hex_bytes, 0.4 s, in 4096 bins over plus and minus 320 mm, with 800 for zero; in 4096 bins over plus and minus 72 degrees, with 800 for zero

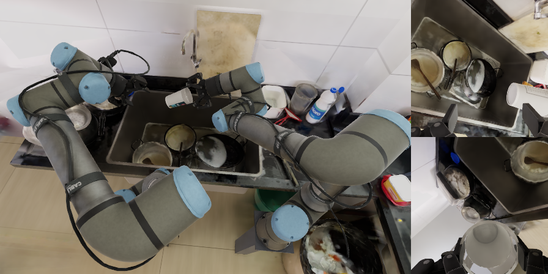R -66 671 613, -84 53 9, 33 64 -69, 67. L -243 646 580, 44 84 31, 80 -52 30, 88. Camera 1008, 2 85 53, 100 -2 0

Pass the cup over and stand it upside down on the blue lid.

800800800800800800B0A7988AD8FB6BE622404000
